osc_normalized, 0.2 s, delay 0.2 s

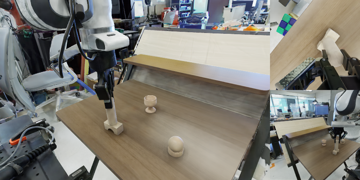R 522 9 112, 0 0 -100, 70 71 0, 30. Camera 309 -370 355, 58 69 -44, 74 -67 -7

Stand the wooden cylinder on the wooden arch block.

[-0.006, -0.005, 0.002, -0.002, 0.004, -0.002, 0.85]
